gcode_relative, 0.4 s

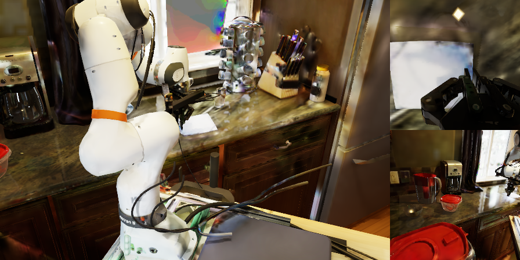R 536 103 15, 0 -1 -100, -67 74 0, 9. Camera -615 -390 708, 82 30 -49, 34 -94 0

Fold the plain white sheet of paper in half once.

G91 G1 X2.4 Y-4.0 Z20.6 A5.6 B5.1 C0.2 S0.2
